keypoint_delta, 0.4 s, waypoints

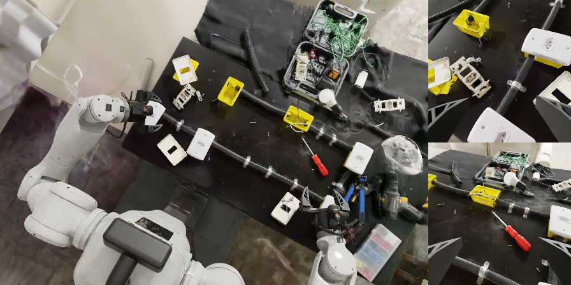R 368 963 -64, 9 59 80, 99 -1 -11, 89. L -205 994 222, 55 82 13, 2 15 -99, 90. Camera 1150, 0 99 11, 100 0 0

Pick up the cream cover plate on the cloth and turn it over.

L533532458415521467504527450
